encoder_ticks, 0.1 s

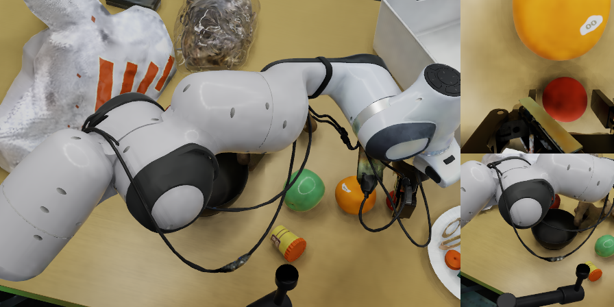R joints -37 53 -17 -65 15 117 29, 517 -562 19, 0 0 -100, 99 10 0, 58. Camera -236 -450 1124, 56 17 -81, 28 -96 0
1631,2651,1853,1304,2224,3384,2380,58

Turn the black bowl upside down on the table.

1633,2635,1851,1301,2221,3370,2382,58
